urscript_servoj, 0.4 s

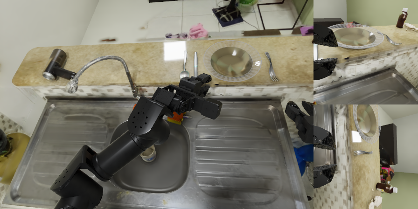R joints -24 -40 -12 -124 -95 72 -57, 556 -330 397, 88 -4 -48, -5 -100 0, 30. L joints -61 19 -56 -90 -34 26 -51, 667 -68 365, 67 -51 -54, -52 20 -83, 22. Camera 176 1 979, 54 16 -83, 9 -99 -13
servoj([-0.4111, -0.6921, -0.2059, -2.1693, -1.6503, 1.2568, -1.0014]) # right
rq_move(172) # right
servoj([-1.0676, 0.3273, -0.9691, -1.5670, -0.5933, 0.4529, -0.8867]) # left
rq_move(193) # left

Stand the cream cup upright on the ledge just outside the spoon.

servoj([-0.6101, 0.5473, -0.7179, -1.9553, -0.4201, 0.6093, -0.7279]) # left
rq_move(95) # left
